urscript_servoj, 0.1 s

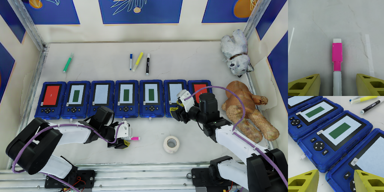R joints 16 64 22 8 -26 -15, 283 -146 112, 59 63 -50, 72 -69 -2, 41. L joints -35 85 23 4 35 44, 171 69 13, 2 -71 -70, -100 -2 0, 41. Camera -159 -6 970, 50 0 -87, -1 -100 -1
servoj([0.2876, 1.1180, 0.3859, 0.1429, -0.4545, -0.2607]) # right
rq_move(144) # right
servoj([-0.6056, 1.4772, 0.3970, 0.0683, 0.6099, 0.7747]) # left
rq_move(142) # left

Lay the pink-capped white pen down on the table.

servoj([0.4411, 1.1695, 0.5126, -0.0975, -0.5843, -0.4969]) # right
rq_move(146) # right
servoj([-0.6261, 1.2830, 0.4732, -0.2417, 0.5308, 0.6543]) # left
rq_move(141) # left
